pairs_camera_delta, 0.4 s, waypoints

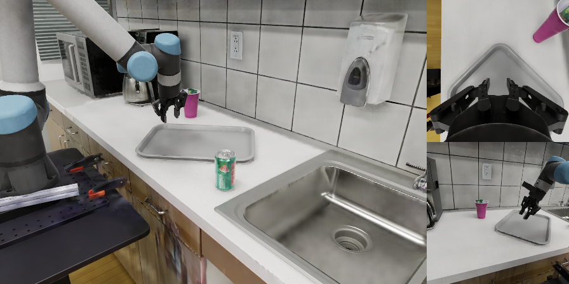R -158 -96 1115, -7 71 70, 80 -38 46, 43. Camera 467, 0 -92 -40

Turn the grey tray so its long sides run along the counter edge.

position x=-17 y=+84 z=-105 rotation rx=-6.5 ry=-26.3 rz=-27.5
